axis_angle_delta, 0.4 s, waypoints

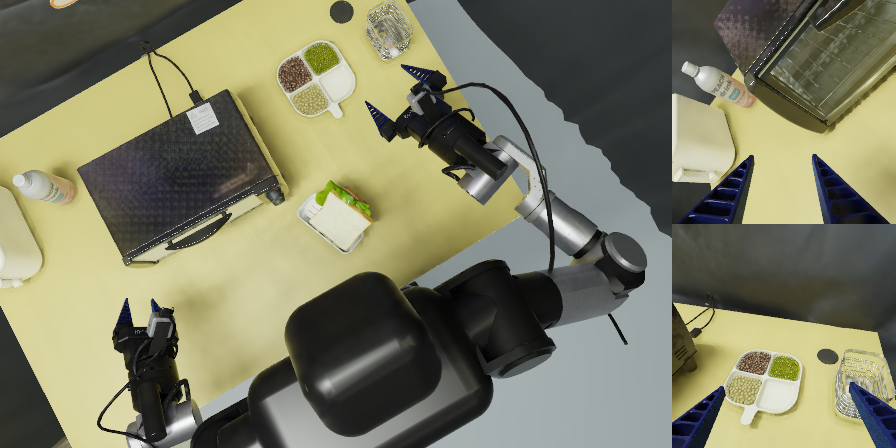R 438 -322 224, 92 25 -29, 27 -96 4, 103. L 307 337 186, 85 -10 -52, -45 -67 -59, 51. Camera 171 -48 1347, 7 -4 -100, -50 -87 0

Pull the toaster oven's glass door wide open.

left position: -0.4 -5.7 0.1; rotation: 0.55 -0.65 -0.52 26.9; gripper: 5.0
